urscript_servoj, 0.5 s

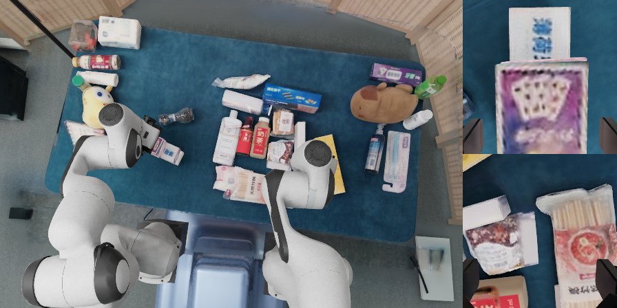R joints 1 -39 7 -165 5 126 60, 310 -210 217, 0 0 -100, -98 20 0, 85. L joints -9 -21 23 -160 5 138 70, 351 308 157, -3 -9 -100, -96 29 0, 81. Camera 141 -17 1507, 15 2 -99, 12 -99 0
servoj([0.0195, -0.6747, 0.1195, -2.8802, 0.0905, 2.2062, 1.0473]) # right
rq_move(1) # right
servoj([-0.1647, -0.3678, 0.3943, -2.7988, 0.0815, 2.4098, 1.2249]) # left
rq_move(13) # left

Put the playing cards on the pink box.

rq_move(0) # right
servoj([-0.1338, -0.5115, 0.3722, -2.6851, 0.1138, 2.1547, 1.2092]) # left
rq_move(0) # left
